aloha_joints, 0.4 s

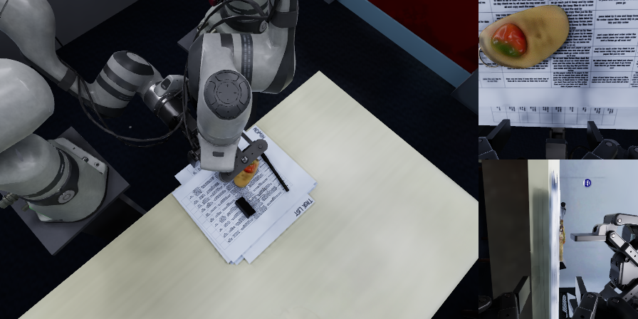R joints -8 -75 139 -137 -13 127 57, 148 -5 5, 100 -10 0, 0 1 100, 58. L joints -29 8 -27 -158 -13 156 -39, 168 1 27, -20 2 -98, -10 -100 0, 88. Camera 426 -185 755, -25 27 -93, 73 68 0
[-0.507, 0.143, -0.478, -2.755, -0.231, 2.727, -0.683, 1.00, -0.136, -1.315, 2.434, -2.394, -0.229, 2.215, 0.991, 0.65]

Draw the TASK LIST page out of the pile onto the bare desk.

[-0.515, 0.173, -0.465, -2.744, -0.196, 2.743, -0.710, 1.00, -0.135, -1.322, 2.431, -2.400, -0.226, 2.224, 0.994, 0.19]
